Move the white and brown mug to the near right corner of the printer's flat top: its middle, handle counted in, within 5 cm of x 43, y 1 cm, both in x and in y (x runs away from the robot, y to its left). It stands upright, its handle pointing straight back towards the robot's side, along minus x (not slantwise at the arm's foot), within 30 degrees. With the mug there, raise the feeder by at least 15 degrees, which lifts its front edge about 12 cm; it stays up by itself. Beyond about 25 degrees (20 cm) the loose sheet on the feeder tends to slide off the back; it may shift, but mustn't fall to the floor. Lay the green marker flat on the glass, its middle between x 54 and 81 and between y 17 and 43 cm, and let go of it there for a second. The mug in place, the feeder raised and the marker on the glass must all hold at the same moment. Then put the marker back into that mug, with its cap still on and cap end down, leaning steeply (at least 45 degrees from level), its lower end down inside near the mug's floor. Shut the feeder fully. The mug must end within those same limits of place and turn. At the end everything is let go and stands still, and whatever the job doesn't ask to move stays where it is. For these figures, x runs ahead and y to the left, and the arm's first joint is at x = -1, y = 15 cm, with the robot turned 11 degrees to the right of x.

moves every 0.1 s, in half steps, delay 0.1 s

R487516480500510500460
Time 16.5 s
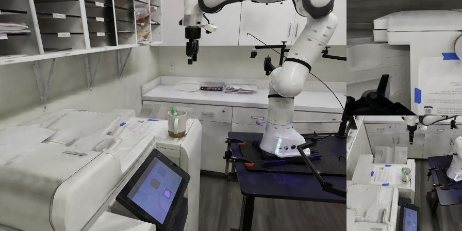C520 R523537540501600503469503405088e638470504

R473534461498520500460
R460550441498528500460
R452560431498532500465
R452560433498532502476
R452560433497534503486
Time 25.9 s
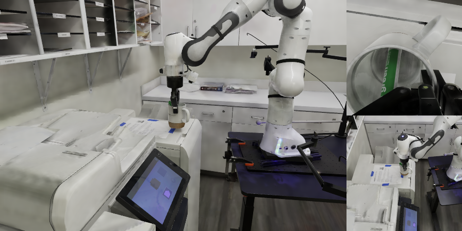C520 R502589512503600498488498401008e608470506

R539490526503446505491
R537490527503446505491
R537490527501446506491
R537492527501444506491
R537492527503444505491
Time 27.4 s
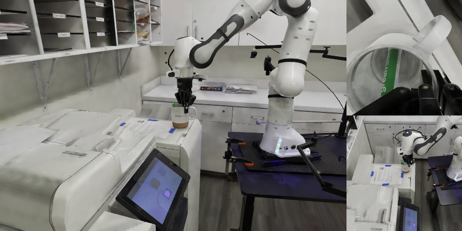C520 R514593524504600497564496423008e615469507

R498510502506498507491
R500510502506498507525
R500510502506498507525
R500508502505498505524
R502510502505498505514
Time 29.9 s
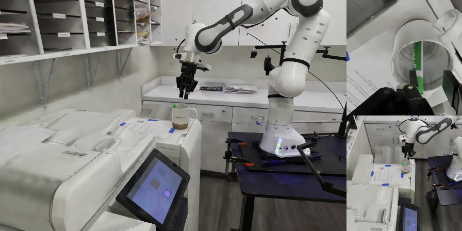C520 R511577532481597486561500421033e630469509

R482492510484498518500
R483492508485498518500
R486494503489496513500
R489494498494496510500
R488496494495496507500
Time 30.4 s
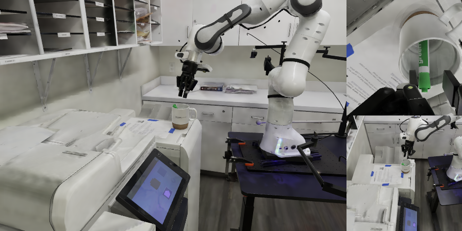C520 R510576534475595479561499420033e631469510

R488496492495496507500
R488496494495496507500
R491496496497496507500
R493498497497496505500
R496498499
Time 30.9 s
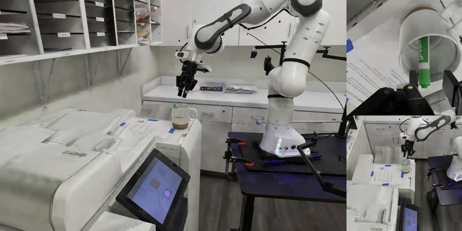C520 R509575534473594478561499421033e631469510

hold
hold
hold
hold
R495518497500504500500
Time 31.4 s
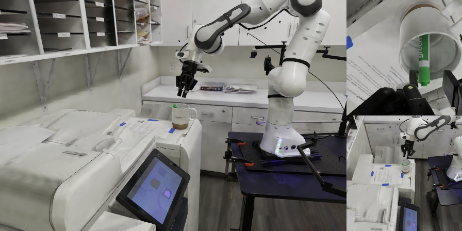C520 R509575534472593477562499422033e631469510

R490534492500506500500
R486552485502510500500
R483568481502510498500
R481572480502512498500
R480570482501512496500
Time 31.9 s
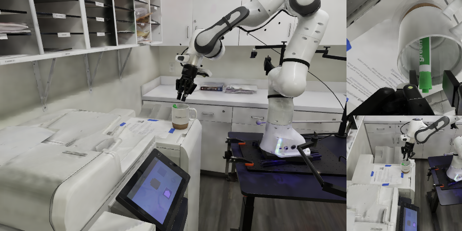C520 R508579532470593478560500420033e629469511

R480562484501510496500
R480554486501510496500
R483546487502510498500
R483540487500508498500
R487532489500508498500
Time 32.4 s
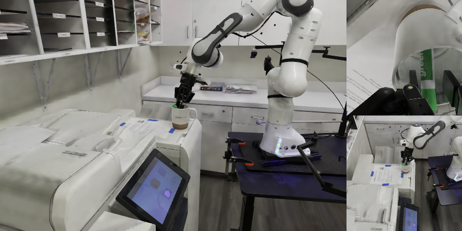C520 R506590530469593479555500417033e621469511

R488526490
R490520494
R493514495
R493510495502502498467
R495508495502500498467
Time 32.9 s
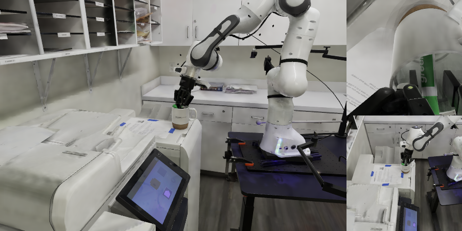C520 R505593529469593480553500415033e618469511

R495508495502500498470
R495508495502500498480
R495508495502500498484
R495508497502502498484
R498508498500502498484
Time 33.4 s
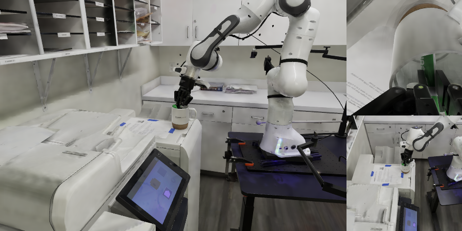C520 R504593528468593480554500416016e618469511

R498508500
R500508502
R500508500
R500508500
R498480498
R496450499
R491410496
R491372498
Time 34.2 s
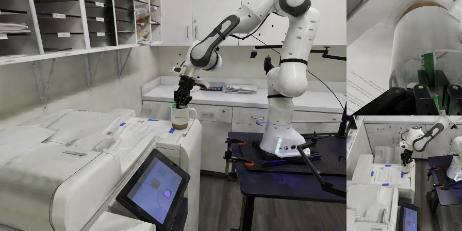C520 R503592528469593481553500415016e619469511

R494346499
R500334502
R512376506
R518422508
R521464510
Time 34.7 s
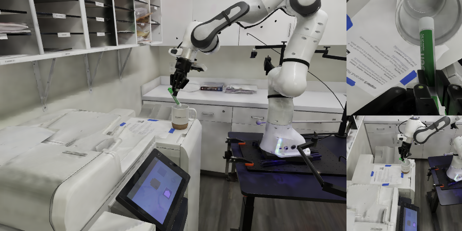C520 R499569526467592479553500415016e628469509

R521486512503500493490
R519490512503500493490
R515488511
R508486506
R505488503
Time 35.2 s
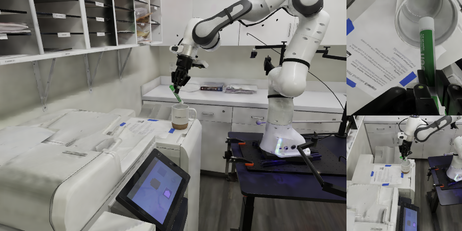C520 R501568527470593480553499415016e630469509

R502492500
hold
hold
hold
hold
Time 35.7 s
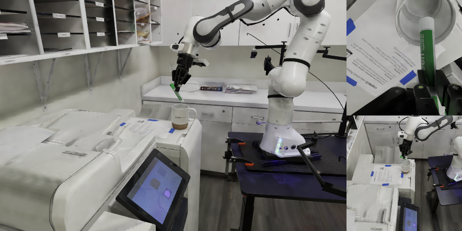C520 R502566527470593480553499415016e631469509

R484504503507494494490
R467504507512486489490
R443504511520478481490
R423506515523474476490
R408510519526470472490
R400514520528468471490
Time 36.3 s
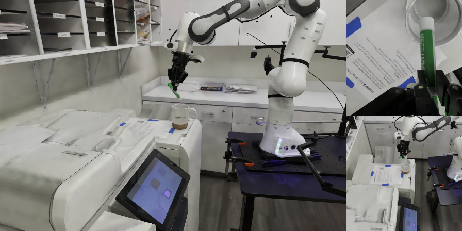C520 R498564528479597487562503422016e624469509

R397518523528468469490
R396522521528468469490
R397528517528468469490
R401532514528466471490
R406546509528466471490
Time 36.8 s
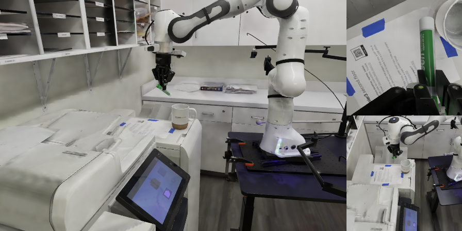C520 R484565532498600504576504436016e602472510

R411556506529464473490
R422576501529464473490
R430594499529464475490
R448580495520472479490
R461586492519474483490
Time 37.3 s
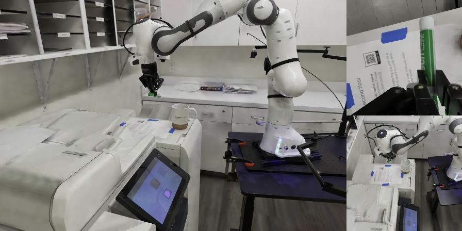C520 R473574534511596525587503451016e583479509

R471590490519476485490
R479598488520476487490
R480608484520478487490
R480616482520478489490
R480614484519480492490
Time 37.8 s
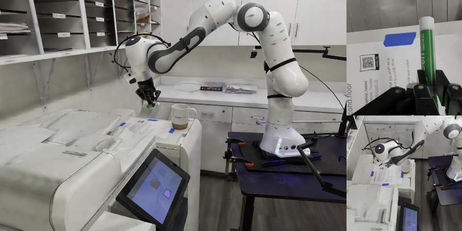C520 R471587535516591538592501461016e575485507

R482592485515484495490
R485582487511486495490
R485570489510486498490
R485564489510488498490
R487560489508488498490
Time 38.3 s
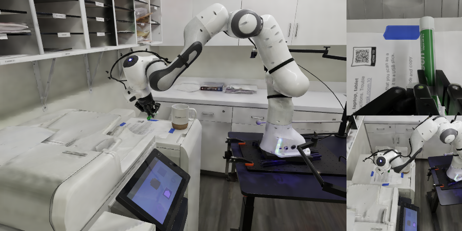C520 R470602534517585550595500469016e567491505

R489556488506490499490
R489550488506490499490
R490546490504492499490
R489544488504492499490
R489544488504492499490
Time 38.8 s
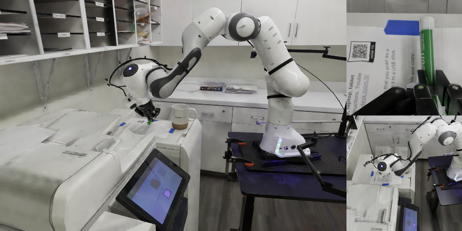C520 R470607534516582554596499472016e565494503

R489544488504492499490
R489540488502492500490
R489534488500494500490
R488528490500494500490
R488524490
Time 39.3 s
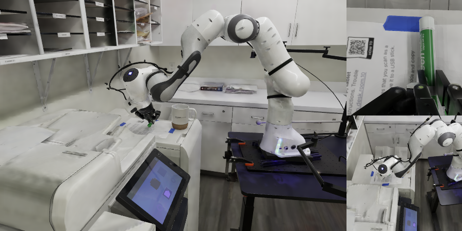C520 R470610534516581556596499473016e563495503

R488524490
R489526488
R492524490
R494518491
R495508497
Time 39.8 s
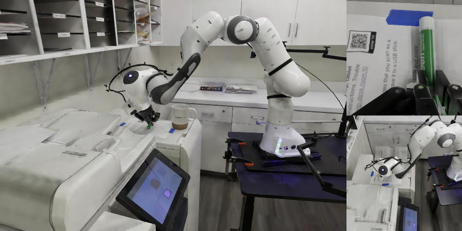C520 R469612533515581557597500475016e563496502

R497504497
R500506498
R502504498
R502504498
R502504498
R502504498
R502504498
R502504498
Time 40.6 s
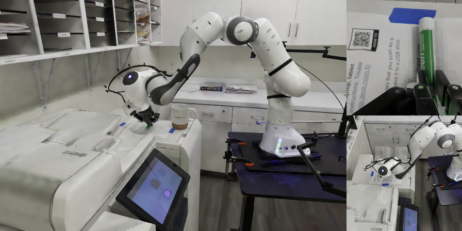C520 R468612533515581557597500475016e562497501

R503504497
R503504497
R503504497
R503502497498502500524
R503502497498502500524
R503498497498502500523
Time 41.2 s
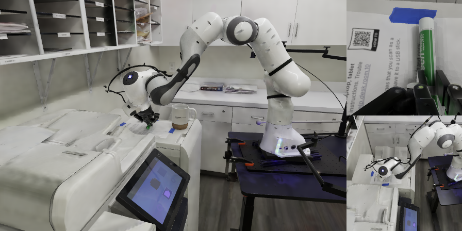C520 R468612533514581557597500476016e562497501

R502492502500500500515
R501466496488502503505
R497442488479504505500
R497414478465504510500
R498388472458504514500
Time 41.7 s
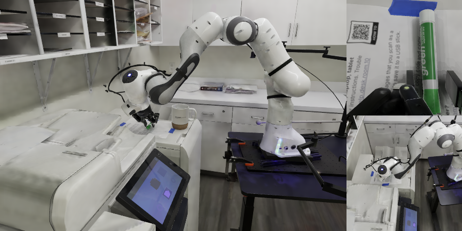C520 R467612531515584551597499475039e563496502

R505382450452504515519
R515390429450504515519
R525418410456502512516
R532444403461500511506
R535464400465498510500
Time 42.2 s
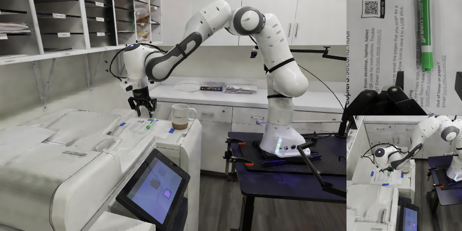C520 R464597520508597524596499471059e571488507

R535476400469498509500
R536478404469498509500
R536474406471500509500
R535474435479500507500
R535472435479498507500
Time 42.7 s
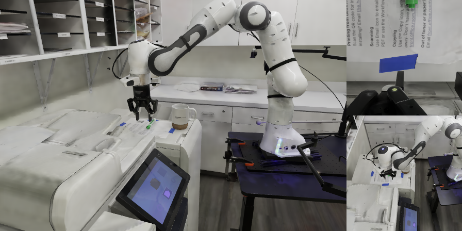C520 R465595500502600502596499472058e575485506

R535472429477498507500
R537472416475498508500
R535476439481498506500
R535476435481498506500
R536476431479498507500
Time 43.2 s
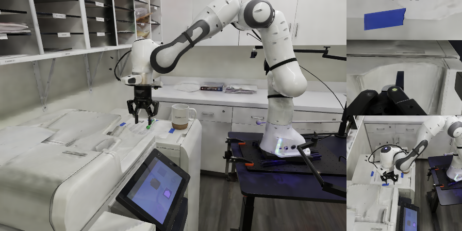C520 R465594485497599487596499472058e578483506

R535476416475498508500
R534478439483498506500
R532492440485498505500
R529508438485498505500
R528518432485498505500
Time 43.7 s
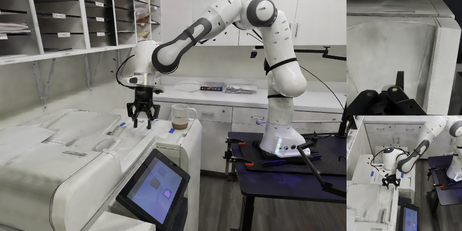C520 R466593473494597475596499472058e579482505

R525516447489498505500
R520524461495498503500
R515530474
R512532479
R512530481
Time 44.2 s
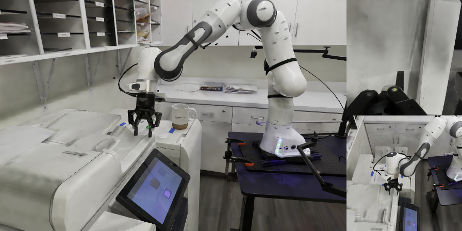C520 R467598463491594468596499471058e577483504

R510524481
R511518483
R511512483
R511508483
R511508483
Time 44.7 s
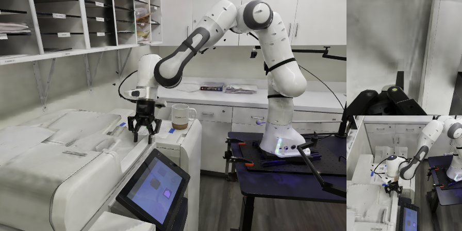C520 R467604461491594467596499471058e574485504

R508508482
R509504486
R510498488
R510494490
R510494492
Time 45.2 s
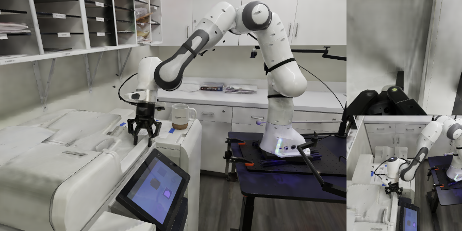C520 R467606460491594467596500471058e573486504

R510494492
R510494492
R509494496
R508494500
R507496505
R506496507
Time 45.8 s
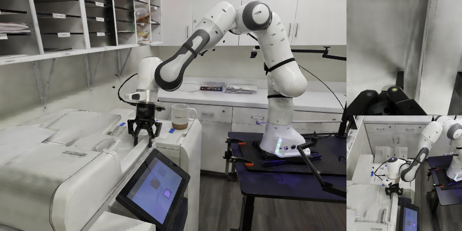C520 R468606458491594467596500472058e573486503

R506496507
R506496507
R506496507
R506496507
R503498505
R501498506
R501500504
hold
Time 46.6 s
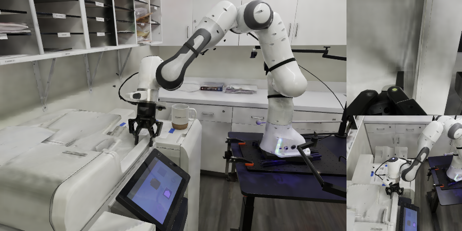C520 R468605458491594468596500473058e574485503

hold
hold
hold
hold
hold
R500500498498500498460
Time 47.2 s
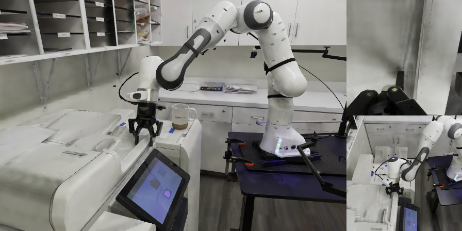C520 R468606459491594468596500472058e574485503

R500500498498500498460
R500500498498500498460
R500500498498500500460
R497500497498500500465
R501500496498500498470
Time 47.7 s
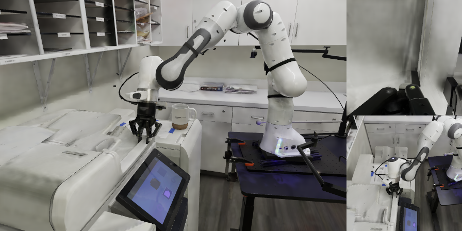C520 R468606459491594468596500472029e574485504

R501500496498500498470
R501500496498500498470
R501500496
R501500496
R501500496
R501500496
R499484496497500495490
R499468496496500491490
R495436497495500485490
R491404498493500479490
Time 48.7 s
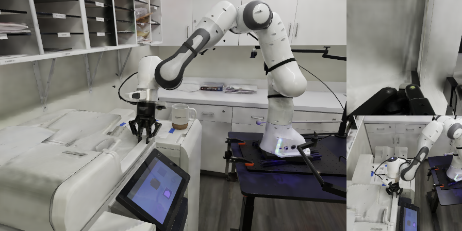C520 R468605459493594467596497472029e574486504

R485376499492500475490
R482358500492502475490
R476354501492502475490
R470356505492502475490
R466358505494502475490
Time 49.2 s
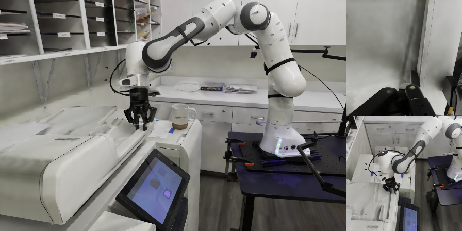C520 R467590460508592462594481473029e572487506

R461360507494500475490
R459368507494500475490
R457376508495500477490
R460394505498500480490
R462412504498500484490
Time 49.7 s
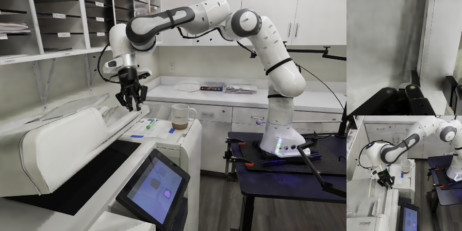C520 R462571461522588457590465475029e565493508

R472436502500500490490
R477454499
R481466498
R483470498
R483470498505504503490
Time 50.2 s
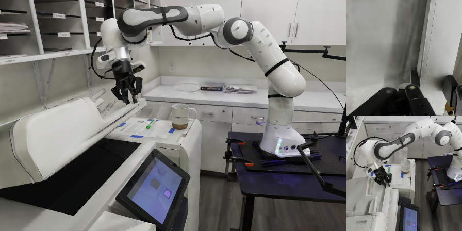C520 R460565462529585456588458477030e559501508

R483472498505504505490
R485472497505504505490
R485474497503504505490
R487478497
R490486494
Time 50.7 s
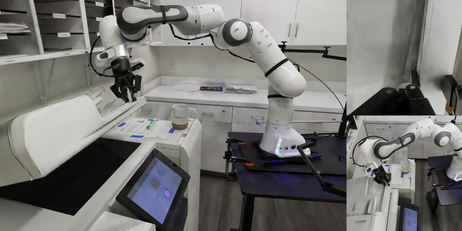C520 R459563462528586458588459475029e558502507

R492492494
R494496493
R494498493
R495496497498500500524
R496494501500500500524
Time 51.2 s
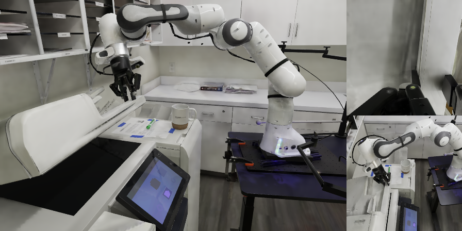C520 R459562463528586458588459475029e558502507

R496492501500500500524
R501506506502498498516
R500510527503498505506
R492504545505498513500
R498512574505498521491
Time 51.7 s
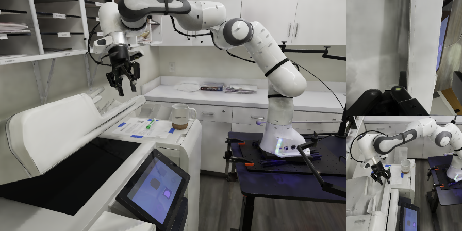C520 R457552461524587457589463474053e558501506

R507526603502498526491
R521548622502496528494
R538568631499496525500
R550582630497496523500
R557588627497496521500
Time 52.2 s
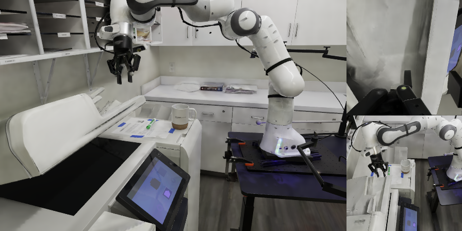C520 R452544474505589456594481471044e568491511

R556586594499496515500
R552582566502496508500
R551584564500496508500
R548590579497496513500
R549598602493496516500
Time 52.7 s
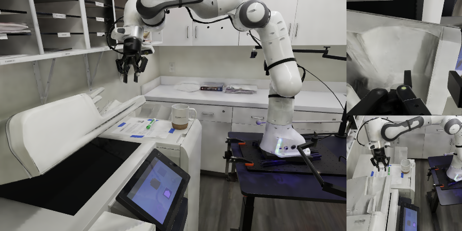C520 R455547487495588453595490471044e578483514

R547592592495496513500
R552598593494496512500
R553604589494496510500
R554612593492496510500
R550602575494496508500
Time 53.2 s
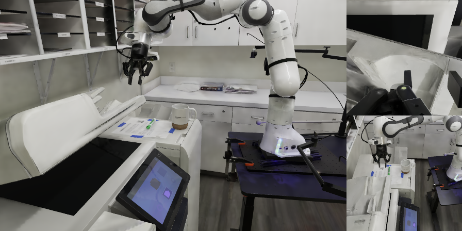C520 R457552500488585448596496471044e583480517

R550608577493496506500
R552612575491496506500
R553620580489494507500
R548610567493496504500
R544616570493496504500
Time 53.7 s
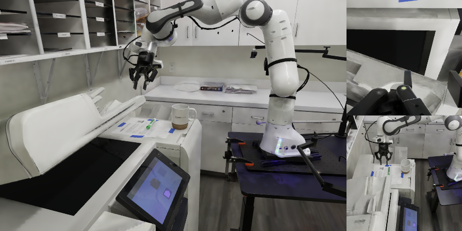C520 R460561512484580442596499472044e584480520

R542622568491496504500
R543630574488494503500
R541618563490496502500
R539602545494496501500
R541602544492494500500
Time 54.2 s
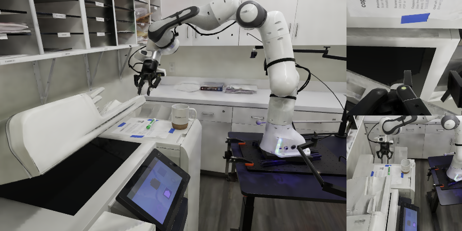C520 R462570523482576438596500472044e582482525

R544608552490494502500
R548620569486494503500
R548612559488494501500
R549616563486494501500
R547614561484492502500
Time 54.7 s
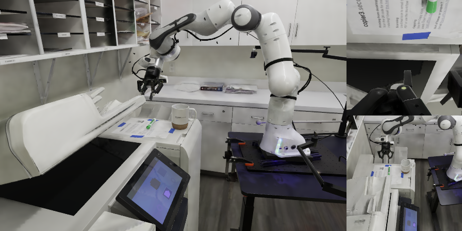C520 R465579532481573434596500472044e580486530

R545614564482492502500
R541604554486494501500
R538600549486494501500
R536592541488494503500
R535588535488494503500
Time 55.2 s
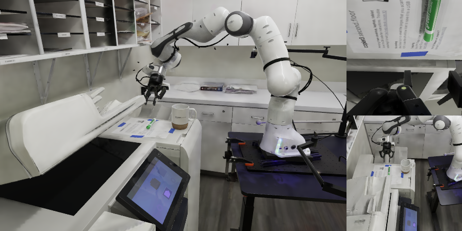C520 R467588542480568429596500473044e577491538

R536584533490494502500
R537580529490494502500
R536576523492494500500
R537572518492494500500
R537572518492494500500
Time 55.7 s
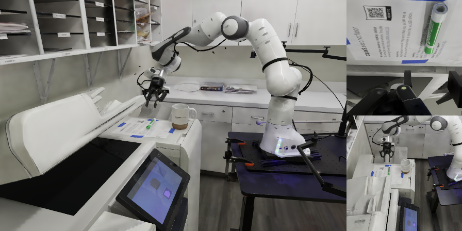C520 R468593546480565426597500474044e575496542

R537572518492494502500
R539572518492496502500
R538568514494496501500
R537564510494496499500
R536560504496496499500
